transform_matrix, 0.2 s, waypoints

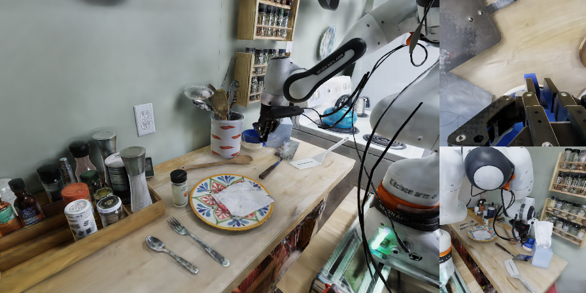R 504 -122 78, 8 -4 -100, 32 95 -2, 17. Camera 27 631 472, 63 -63 -45, -69 -72 4
matrix: -0.945 0.317 0.076 0.504 0.315 0.948 -0.043 -0.122 -0.086 -0.016 -0.996 0.078; gripper: 0.017

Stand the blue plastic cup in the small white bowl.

matrix: -0.941 0.326 0.090 0.509 0.325 0.945 -0.030 -0.120 -0.095 0.001 -0.995 0.070; gripper: 0.000
